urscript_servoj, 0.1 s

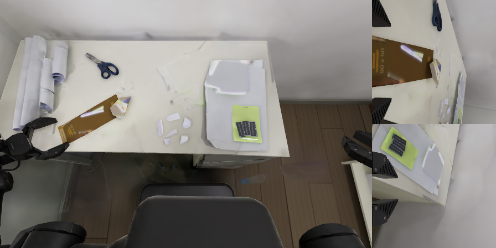R joints 27 -21 -77 -153 -7 73 90, 268 -454 219, 76 31 -57, 37 -93 0, 37. L joints 24 54 23 -68 41 -18 -80, 342 472 28, 54 -75 -37, -81 -58 0, 108. Camera 147 9 724, 30 0 -95, 1 -100 0
servoj([0.4715, -0.3681, -1.3513, -2.6621, -0.1139, 1.2772, 1.5772]) # right
rq_move(168) # right
servoj([0.4205, 0.9389, 0.4082, -1.1901, 0.7107, -0.3078, -1.3984]) # left
rq_move(0) # left

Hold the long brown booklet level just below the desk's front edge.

servoj([0.4721, -0.3697, -1.3502, -2.6625, -0.1200, 1.2806, 1.5709]) # right
rq_move(255) # right
servoj([0.4067, 0.9334, 0.3941, -1.1809, 0.7044, -0.3125, -1.3959]) # left
